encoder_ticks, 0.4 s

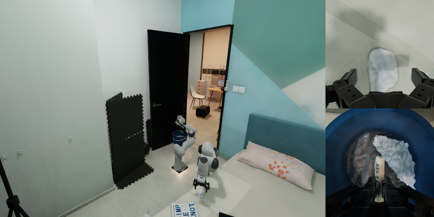R joints -16 -68 -76 -91 -73 82 -57, -485 -696 361, -12 -7 -99, -99 0 12, 7. L joints 20 7 9 -78 -1 85 -45, 518 519 513, 0 0 -100, 48 -88 0, 85. Camera 1517 1146 1653, -62 -72 -30, -76 65 0
1861,1271,1187,1016,1215,2986,1403,7,2273,2128,2148,1157,2036,3016,1532,85

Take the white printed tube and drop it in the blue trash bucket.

1864,1259,1167,1026,1201,3001,1387,0,2273,2119,2148,1125,2035,3038,1533,85
